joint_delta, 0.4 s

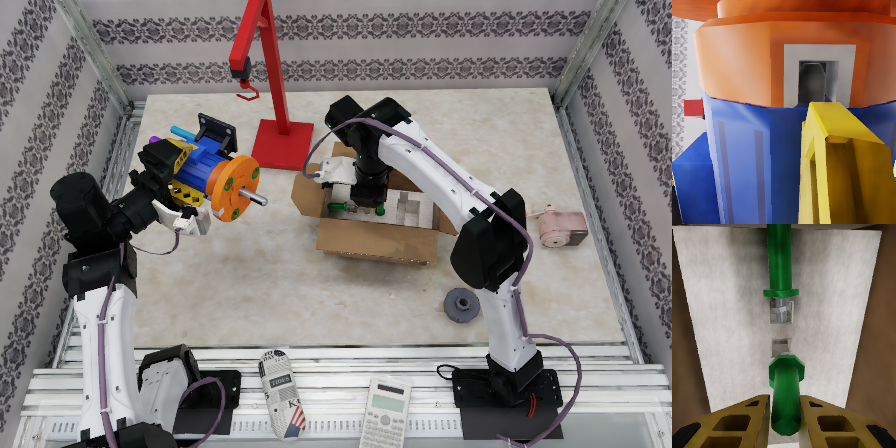R joints 38 122 122 -84 3 -45, 343 -49 160, 11 0 -99, 98 -13 11, 12. L joints 20 48 47 -12 53 99, 289 252 329, 79 -59 -15, -13 7 -99, 86. Camera -169 3 956, 49 2 -87, 0 -100 -2

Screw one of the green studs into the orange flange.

R500499504486499505488 L500500500500500500460
